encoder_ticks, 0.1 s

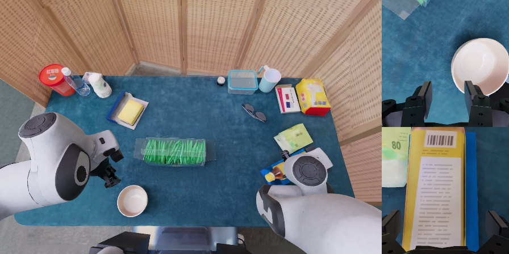R joints -117 -19 105 -160 -15 181 19, 420 -400 88, 21 -36 -91, -85 -53 1, 85. L joints 20 -26 -17 -161 -17 125 21, 310 253 178, -16 -13 -98, -74 -65 20, 34. Camera 252 -10 841, 37 3 -93, 11 -99 1
712,1828,3240,231,1878,4106,2263,85,2278,1756,1859,215,1857,3475,2282,34

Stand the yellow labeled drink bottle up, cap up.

615,1802,3338,257,1888,4125,2279,85,2278,1756,1859,215,1857,3475,2282,34
